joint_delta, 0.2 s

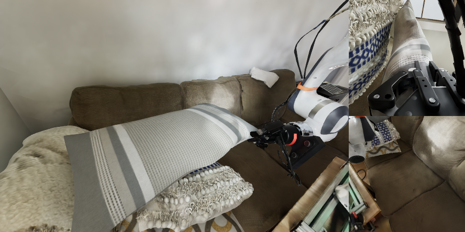R joints 5 17 -11 -166 104 84 -99, 316 227 602, 35 94 4, -11 0 99, 22. Camera 148 672 937, 69 -45 -57, -51 -86 6

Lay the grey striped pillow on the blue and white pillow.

R488520495506477469507478
